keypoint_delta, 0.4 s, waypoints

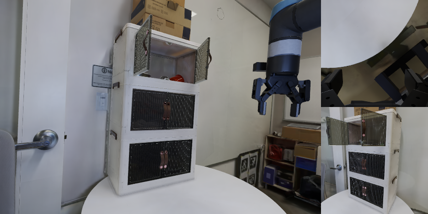R 338 8 457, 0 100 2, 99 0 -11, 76. Camera 456, 0 2 100, 100 -6 0

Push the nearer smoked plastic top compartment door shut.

R405443465566479584426481603
